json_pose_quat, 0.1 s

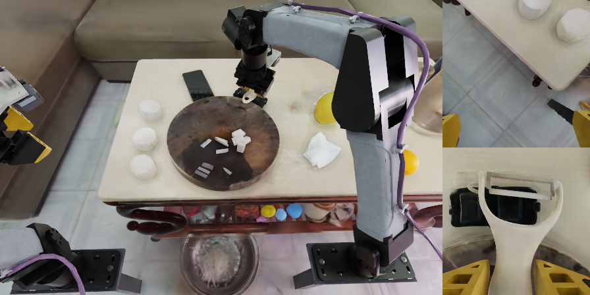R 445 -119 101, 33 -16 -93, -55 -83 -6, 29. L 225 370 173, 34 -34 -88, -71 -70 0, 85. Camera -77 -4 549, 58 -2 -82, -3 -100 1
{"right": {"position": [0.445, -0.119, 0.101], "rotation": [0.027, 0.939, -0.290, 0.184], "gripper": 0.029}, "left": {"position": [0.225, 0.370, 0.173], "rotation": [0.094, 0.894, -0.373, 0.229], "gripper": 0.085}}

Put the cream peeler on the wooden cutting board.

{"right": {"position": [0.414, -0.088, 0.095], "rotation": [0.034, 0.931, -0.304, 0.198], "gripper": 0.000}, "left": {"position": [0.224, 0.370, 0.173], "rotation": [0.095, 0.894, -0.373, 0.228], "gripper": 0.086}}
